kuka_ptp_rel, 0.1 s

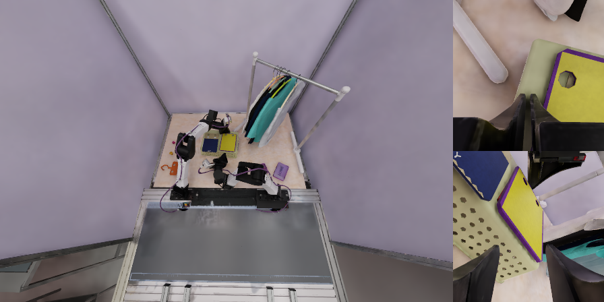R joints 78 125 53 75 73 -63, 250 46 112, 100 8 0, 4 -50 87, 50. L joints -22 131 106 -23 48 39, 478 -4 99, 14 -86 -50, -99 -17 0, 7. Camera -164 -15 962, 47 3 -88, 1 -100 -3

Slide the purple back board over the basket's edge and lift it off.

R: GRIP(50.3)
L: PTP_REL {A1 0.08, A2 -0.20, A3 -0.40, A4 0.18, A5 0.02, A6 0.08}
L: GRIP(48.3)
